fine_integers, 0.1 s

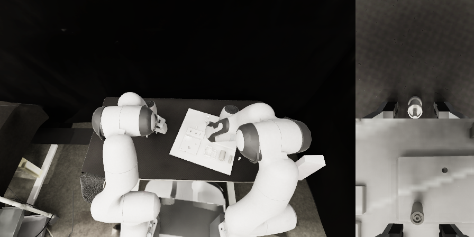R 481 -173 75, -1 2 -100, -28 -96 -2, 36. L 532 259 17, 0 1 -100, -28 -96 0, 38. Camera -145 49 1152, 57 4 -82, 7 -100 1
48087,-17327,7462,-30925,4353,246,3645,53234,25885,1704,-31058,4384,32,3754

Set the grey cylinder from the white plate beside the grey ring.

48878,-17257,6754,-31119,4511,-22,3718,53238,25885,1685,-31056,4378,31,3736
